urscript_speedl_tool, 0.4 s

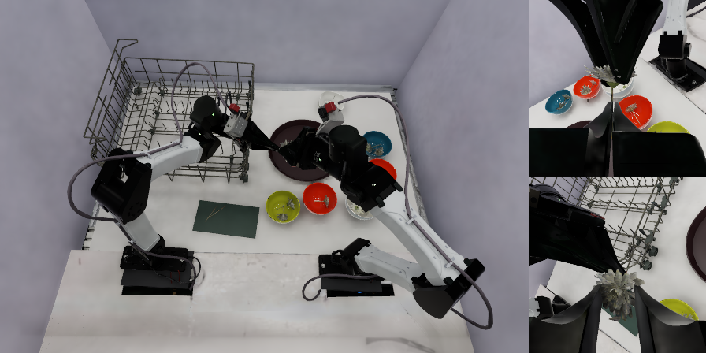R 78 656 426, -58 35 74, 77 52 36, 33. L 46 676 444, 90 -6 -42, -38 32 -87, 0. Camera 976, 2 88 47, 100 -2 0

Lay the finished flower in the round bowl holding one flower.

speedl(in_tool([-0.002, 0.002, 0.004, -0.02, -0.02, 0.00]), a=5) # right
rq_move(190) # right
speedl(in_tool([0.000, 0.000, 0.000, 0.00, 0.00, 0.00]), a=5) # left
rq_move(255) # left
